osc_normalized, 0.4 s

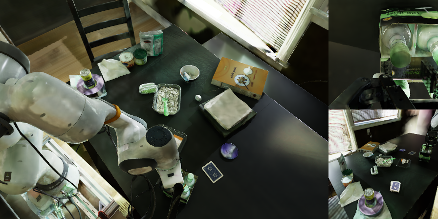R 286 -383 181, 3 -19 -98, 98 19 -1, 40. Camera 82 -510 1086, 40 34 -85, 64 -76 0

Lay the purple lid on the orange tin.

[0.280, -0.135, 0.051, 0.034, 0.030, 0.273, -0.82]
